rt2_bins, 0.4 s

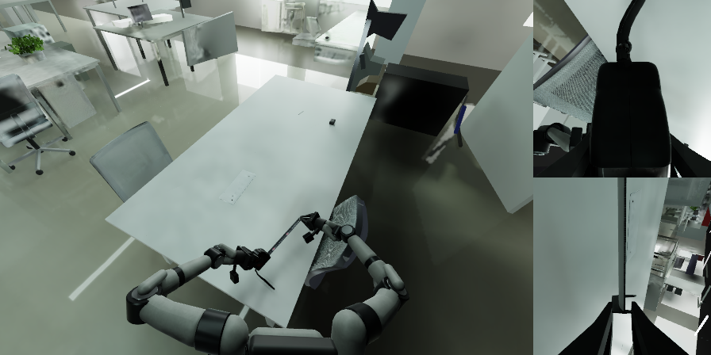R 578 -111 194, 54 71 -44, 17 42 89, 14. L 370 107 176, 28 -72 -64, 65 63 -42, 42. Camera -58 60 1185, 68 2 -74, 4 -100 1

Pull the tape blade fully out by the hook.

0 142 115 131 128 128 128 255 128 128 128 128 128 128 255
